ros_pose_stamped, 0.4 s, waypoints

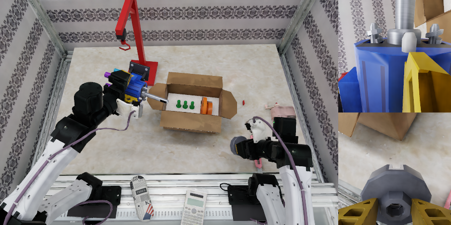R 143 -249 154, 43 38 -82, 36 -91 -23, 32. L 284 150 318, 82 -45 -35, -31 17 -94, 86. Camera -169 3 956, 49 2 -87, 0 -100 -2
right_pose: {position: {x: 0.1433, y: -0.2492, z: 0.1536}, orientation: {x: -0.942, y: -0.145, z: -0.256, w: 0.162}}
right_gripper: {position: 0.0316}
left_pose: {position: {x: 0.2843, y: 0.1502, z: 0.3182}, orientation: {x: -0.419, y: 0.708, z: -0.489, w: 0.290}}
left_gripper: {position: 0.0860}

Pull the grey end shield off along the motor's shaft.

right_pose: {position: {x: 0.1364, y: -0.2705, z: 0.1038}, orientation: {x: -0.987, y: 0.034, z: -0.123, w: 0.096}}
right_gripper: {position: 0.0209}
left_pose: {position: {x: 0.2834, y: 0.1479, z: 0.3194}, orientation: {x: -0.416, y: 0.708, z: -0.492, w: 0.288}}
left_gripper: {position: 0.0457}
